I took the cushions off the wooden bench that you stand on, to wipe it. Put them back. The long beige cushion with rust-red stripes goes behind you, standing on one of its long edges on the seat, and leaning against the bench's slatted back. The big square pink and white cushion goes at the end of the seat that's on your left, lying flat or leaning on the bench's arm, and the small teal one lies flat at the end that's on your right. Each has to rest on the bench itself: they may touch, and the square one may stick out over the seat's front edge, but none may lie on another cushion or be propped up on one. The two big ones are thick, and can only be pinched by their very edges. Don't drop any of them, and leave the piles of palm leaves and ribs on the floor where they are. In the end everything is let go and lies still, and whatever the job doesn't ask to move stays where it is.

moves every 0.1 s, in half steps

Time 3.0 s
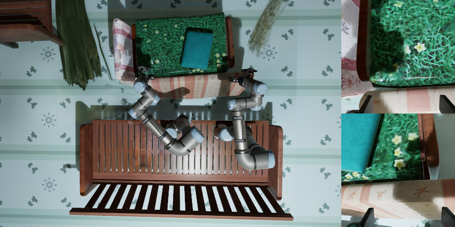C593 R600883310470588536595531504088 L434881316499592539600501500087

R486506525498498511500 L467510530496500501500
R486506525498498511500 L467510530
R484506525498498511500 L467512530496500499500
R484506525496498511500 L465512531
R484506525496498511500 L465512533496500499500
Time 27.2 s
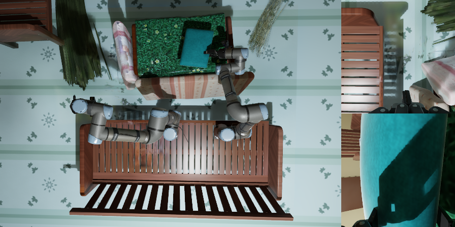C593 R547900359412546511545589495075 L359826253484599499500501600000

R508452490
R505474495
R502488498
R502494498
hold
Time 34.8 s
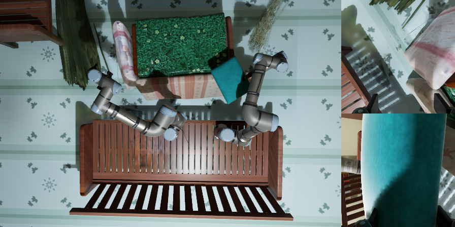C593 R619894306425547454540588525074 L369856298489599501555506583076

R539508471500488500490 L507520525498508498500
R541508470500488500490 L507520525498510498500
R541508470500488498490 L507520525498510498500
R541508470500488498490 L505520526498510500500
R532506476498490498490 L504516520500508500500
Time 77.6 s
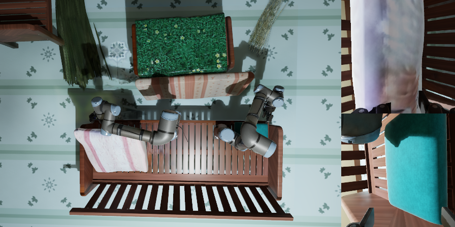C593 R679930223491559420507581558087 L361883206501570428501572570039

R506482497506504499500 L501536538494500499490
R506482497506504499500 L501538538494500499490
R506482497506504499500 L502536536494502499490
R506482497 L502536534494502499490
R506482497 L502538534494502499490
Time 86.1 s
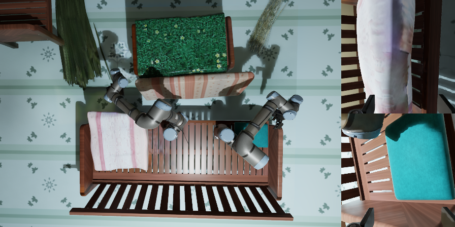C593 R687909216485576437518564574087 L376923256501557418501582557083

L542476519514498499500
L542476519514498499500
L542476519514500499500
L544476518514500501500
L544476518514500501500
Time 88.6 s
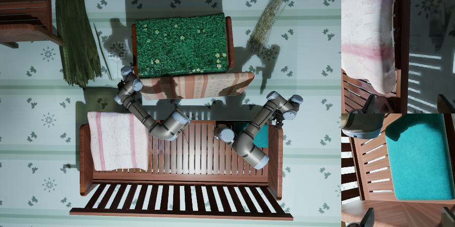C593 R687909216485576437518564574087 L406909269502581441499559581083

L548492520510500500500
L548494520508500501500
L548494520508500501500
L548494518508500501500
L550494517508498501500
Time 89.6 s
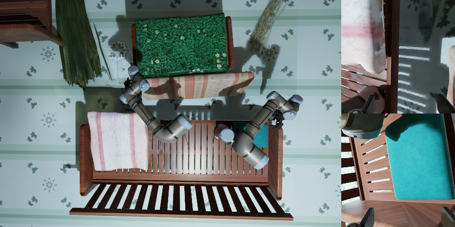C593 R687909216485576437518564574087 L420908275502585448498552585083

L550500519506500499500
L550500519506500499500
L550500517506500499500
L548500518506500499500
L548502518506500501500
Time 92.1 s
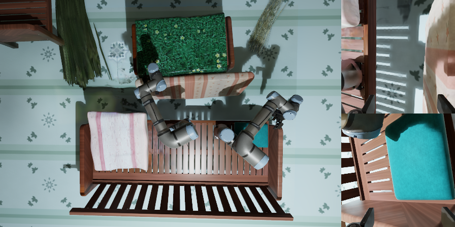C593 R687909216485576437518564574087 L455910289502592462497538592083

L550504517
L550504517506498501500
L548504516
L548504516506500501500
L548502516
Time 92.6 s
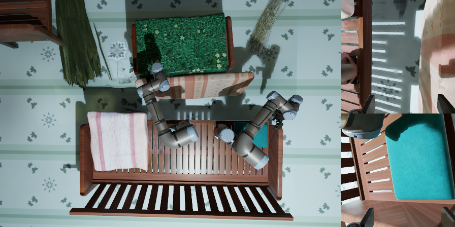C593 R687909216485576437518564574087 L462910292501593464496536593083

L550502515506500499500
L550502517
L550504517506500499500
L550504517
L550504517506500499500
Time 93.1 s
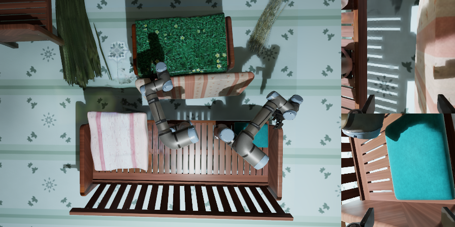C593 R687909216485576437518564574087 L469911294502594467496533594083

L548504516
L548504516506500499500
L548504518
L548506518506500501500
L550506517
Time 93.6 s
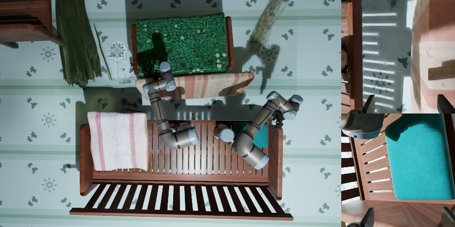C593 R687909216485576437518564574087 L476911297502595470496530595083

L550506517506498501500
L550506517
L550506517506498499500
L548504516
L548504518
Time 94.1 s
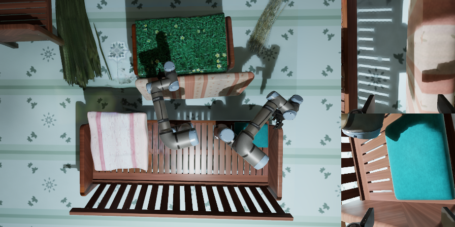C593 R687909216485576437518564574087 L482912299502596472496528596083

L548504518504500499500
L548504518506500499500
L548502520506500501500
L548502518506500501500
L548504518
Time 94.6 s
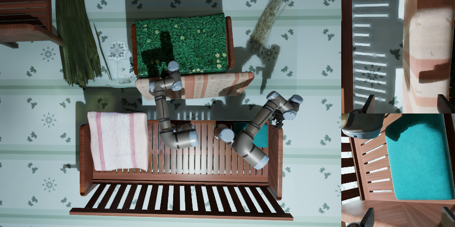C593 R687909216485576437518564574087 L490912302501597475496525597083

L548502520506500501500
L548502518
L548502518
L548504518506500499500
L548504518
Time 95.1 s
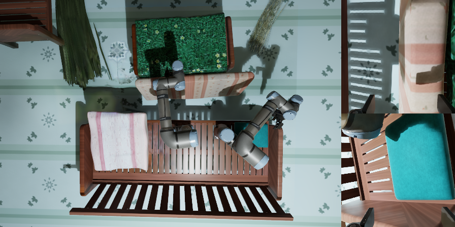C593 R687909216485576437518564574087 L496913305501597478495522597083

L548504520506500499500
L550504519
L550504519506500499500
L550504519
L548504518506500499500
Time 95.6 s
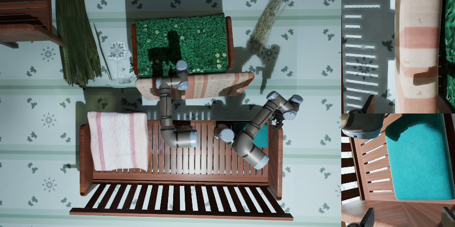C593 R687909216485576437518564574087 L503914308501598480495520598083

L548506518
L548506518
L548508518504500501500
L548508518
L548508518
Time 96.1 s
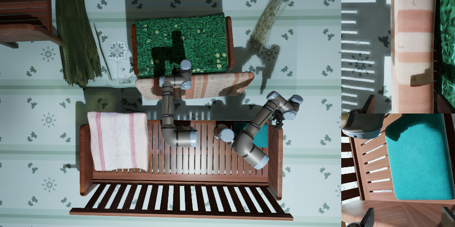C593 R687909216485576437518564574087 L510915310501598482495518598083

L548508518504498499500
L548510518
L548510518
L537508514
L535508512
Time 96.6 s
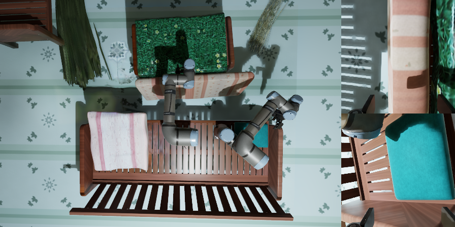C593 R687909216485576437518564574087 L517916313501599484495516599083

L530508511
L530508511502500500500
L530508511
L530508511
L528508509
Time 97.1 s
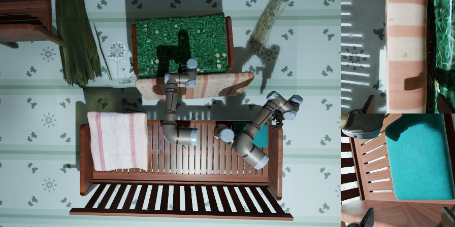C593 R687909216485576437518564574087 L521917314501599485495515599083

L526506509
L524506508
L521506506
L519504507
L517504505
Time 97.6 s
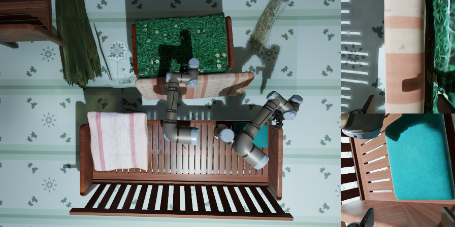C593 R687909216485576437518564574087 L524918316501599485495515599083

L517504505
L515504505
L513504504
L513502504
L511502504
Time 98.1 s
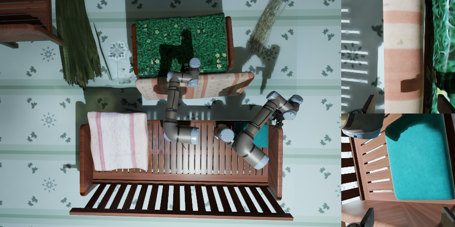C593 R687909216485576437518564574087 L526919316501599485495515599083

L511502504
L511502504
L511502502
L511502502
L511502502
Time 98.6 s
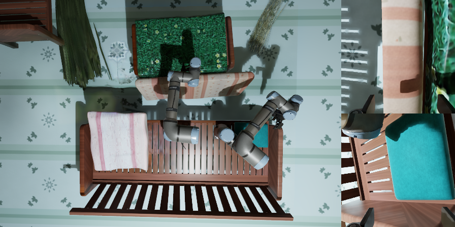C593 R687909216485576437518564574087 L527919317501599485495515599083

L511502502
L511502502
L511502504
L511502504
L509502503
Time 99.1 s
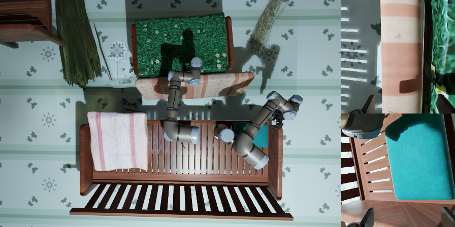C593 R687909216485576437518564574087 L528920317501599485495515599083

L506500501
L504500501
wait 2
L504508497502502500500
L503516495
L503522493
L502528489
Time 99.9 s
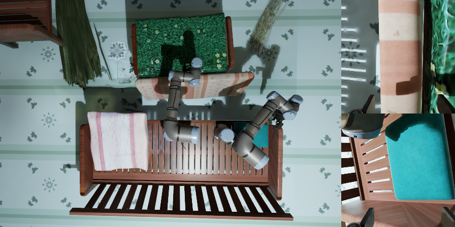C593 R687909216485576437518564574087 L529921317502599485495515599083

L502530489
L500530488502502502500
L500532488
L500532488
L500532490
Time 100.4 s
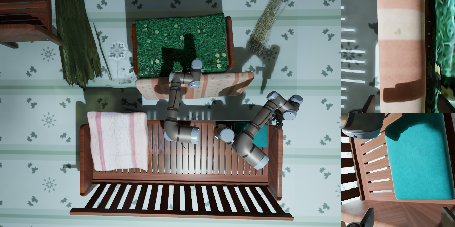C593 R687909216485576437518564574087 L529926316501599486496514599083

L500528490
L501528492
L501528492
L499528492
L499528494
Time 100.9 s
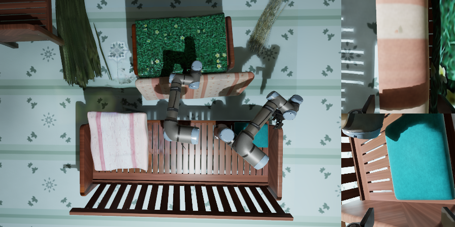C593 R687909216485576437518564574087 L529930315501599487496513599083

L499528494
L499526494
L499524494
L499522494
L499520496
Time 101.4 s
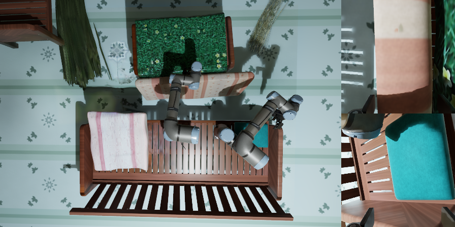C593 R687909216485576437518564574087 L529933314501599487496513599083

L499518496
L499516496
L499514496
L499514496
L499512496
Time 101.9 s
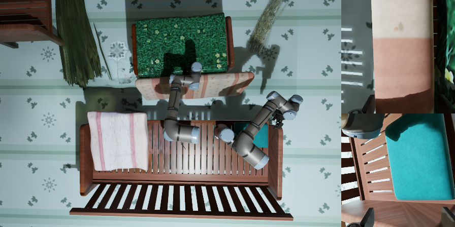C593 R687909216485576437518564574087 L529935314501599487496513599083

L497512496
L497512496
L497512496
L497512496
L497510496
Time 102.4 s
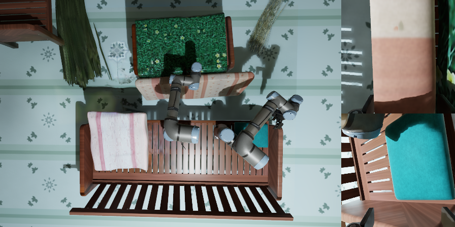C593 R687909216485576437518564574087 L529937314501599487496513599083

L497510496
L497510496
L499510496
L499510496
L500510498
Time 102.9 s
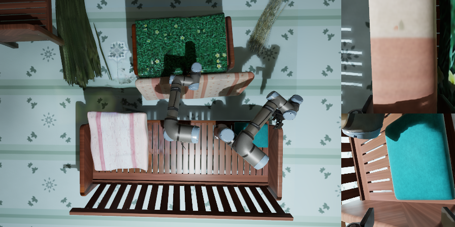C593 R687909216485576437518564574087 L529938314501599487496513599083

L498508498
L498506498
L498504498
L497502496
L497502496
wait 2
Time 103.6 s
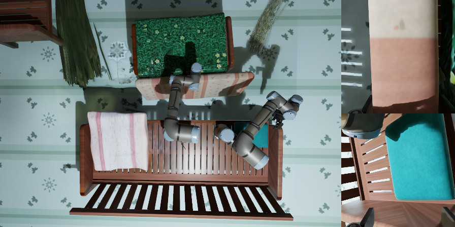C593 R687909216485576437518564574087 L529939313501599486496514599083

hold
hold
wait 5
L502500502500500500460
L502500502500500500460
L502500502500500500460
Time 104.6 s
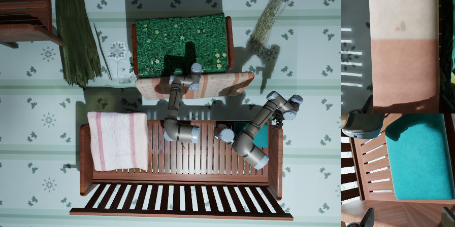C593 R687909216485576437518564574087 L529939313501599487496513599079

hold
L502502500500500500460
L502502500500500500460
L502502500500500500460
L502502500500500500460
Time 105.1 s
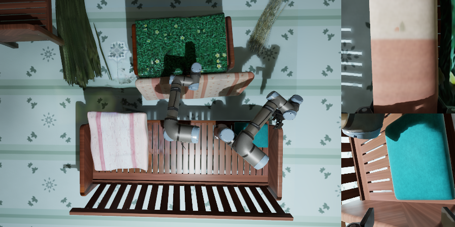C593 R687909216485576437518564574087 L529938314501599487496513599070

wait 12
L502498498
L501492496
L501482492
L500474490
L489432474506502501490
L479392463513502502490
L466358449516502501490
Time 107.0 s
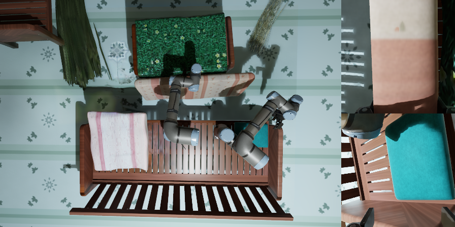C593 R687909216485576437518564574087 L528932311500599488496512599070

L454338439518502501490
L461372450514502501490
L446372449514500501490
L434372449514500501490
L411364449514500501490
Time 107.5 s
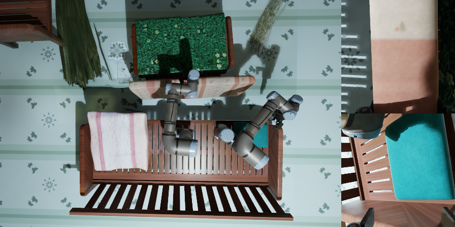C593 R687909216485576437518564574087 L521911303500600496497504600070

L395360446514500499490
L413390459510500500490
L405392458508500501490
L401390457508500501490
L388380453508500501490
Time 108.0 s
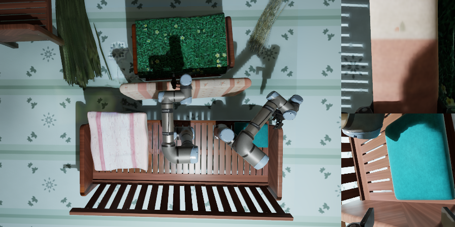C593 R687909216485576437518564574087 L506894296500600501497499600070

L377370449510500500490
L403398459508500501490
L401394457508500501490
L397392458508500501490
L386380454508500501490
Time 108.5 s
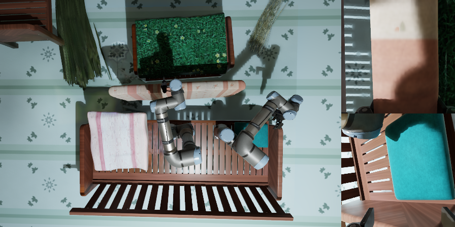C593 R687909216485576437518564574087 L490877289500600505497495600070

L377370449510498500490
L403398461508498501490
L401396459508498501490
L399392457508500501490
L388382453508500501490
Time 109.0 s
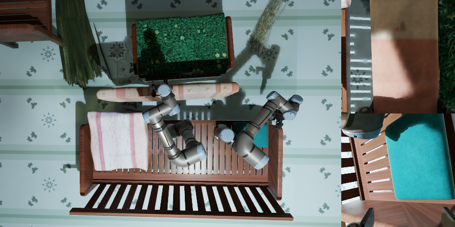C593 R687909216485576437518564574087 L474860283500600509496491600070

L377370449508500501490
L405398458508500501490
L401396457508500501490
L399394457508500501490
L386382454508500501490
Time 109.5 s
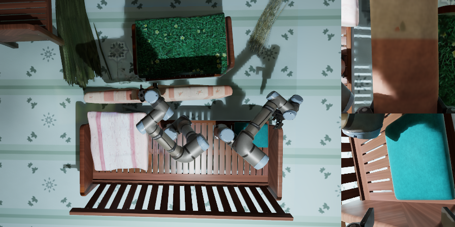C593 R687909216485576437518564574087 L458844276500599513496487599070

L375372449508500501490
L403400461506500501490
L401398459508500501490
L397394458508498501490
L386382454508498501490
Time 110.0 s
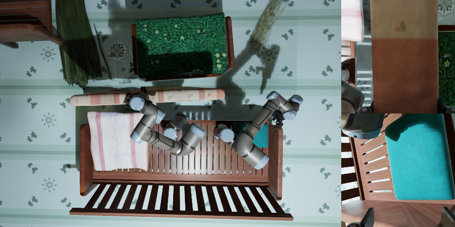C593 R687909216485576437518564574087 L442827270500599517496483598070

L375372449509498503490
L403400461506500501490
L399398459508500501490
L397396458508500501490
L419418468506500501490
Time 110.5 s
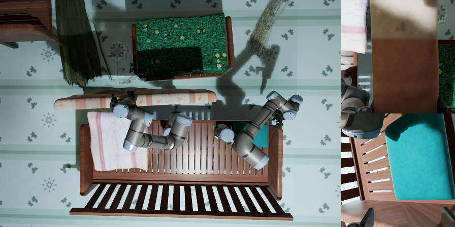C593 R687909216485576437518564574087 L426810263499598521495479598070

L441442476
L465468486
L482484493
L491492497
L496496499
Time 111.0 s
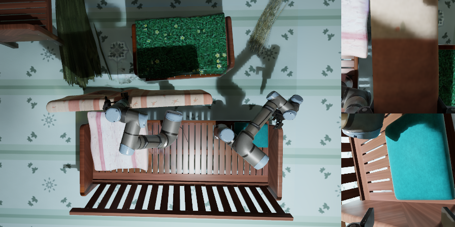C593 R687909216485576437518564574087 L420805261499598522495478597070

hold
hold
hold
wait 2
L493498493502494500490
L485494484504488501490
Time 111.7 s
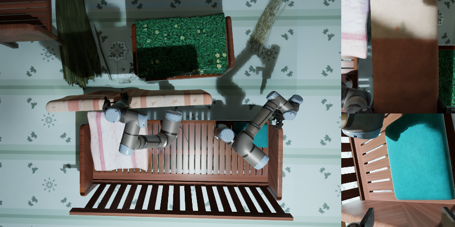C593 R687909216485576437518564574087 L419805261499598522495478597069

L478490478504484501490
L470488471506480501490
L468488469506478501490
L470486469506480501490
L470486469506478501490
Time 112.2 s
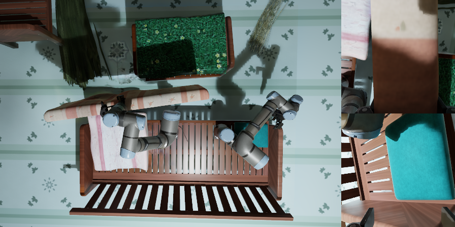C593 R687909216485576437518564574087 L415803257496597525486475596069

L470486467506478501490
L468486467506478501490
L467486465506476501490
L465486466506476501490
L470488469504478501490
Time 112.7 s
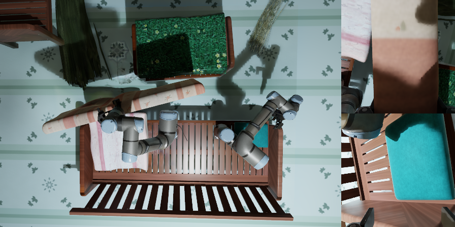C593 R687909216485576437518564574087 L410801252492596527475472593069

L472488467504476501490
L474488466504474501490
L473488464504472501490
L473488462504470499490
L478488467504476499490
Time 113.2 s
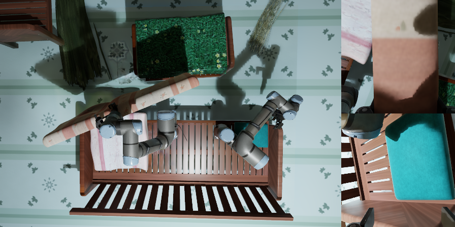C593 R687909216485576437518564574087 L406799247488595528463470588069

L483490464502472500490
L487492462502468498490
L488492457500462498490
L494494465500468498490
L497494462498466498490
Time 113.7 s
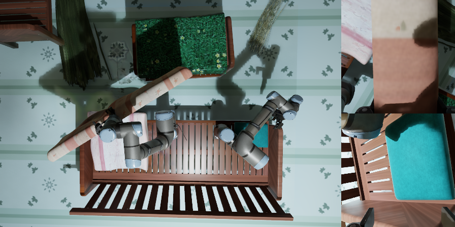C593 R687909216485576437518564574087 L404798241485595526449469580069

L503494461498462498490
L505496460497462496490
L506498456495458497490
L508498454495456497490
L508498456495456497490
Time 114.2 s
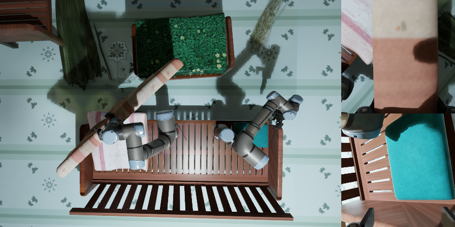C593 R687909216485576437518564574087 L404798235481596521433472569070

L508498454495454495490
L510496453495454495490
L508496456495456495490
L512496455495456495490
L512496453497456496490
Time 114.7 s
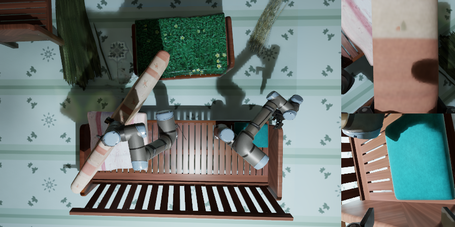C593 R687909216485576437518564574087 L406797228480597514418475552070

L514498453497456496490
L516498452497458496490
L518500452497460494490
L518500452497460494490
L518500454497464494490
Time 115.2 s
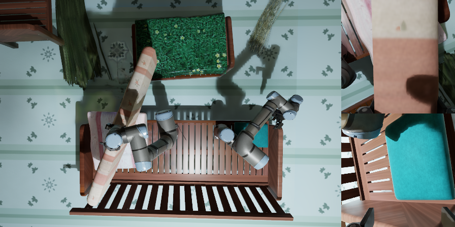C593 R687909216485576437518564574087 L407797222479597509409477535070

L520498456497466496490
L520500456499468496490
L522500455499470496490
L522500455499470496490
L521500462499474496490
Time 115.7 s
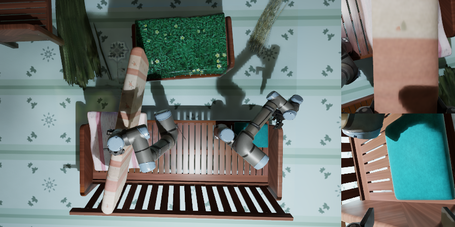C593 R687909216485576437518564574087 L411797215480598505404480518070

L521500462499474496490
L521500462499474496490
L523500457499472496490
L525500457499470496490
L521500460499474496490
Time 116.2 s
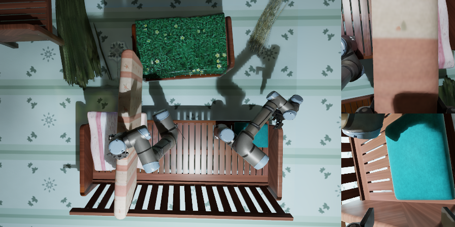C593 R687909216485576437518564574087 L414797209482598502402482504070

L521500460500472498490
L521500460500472498490
L523500457500472498490
L522502455499470496490
L521502462499474496490
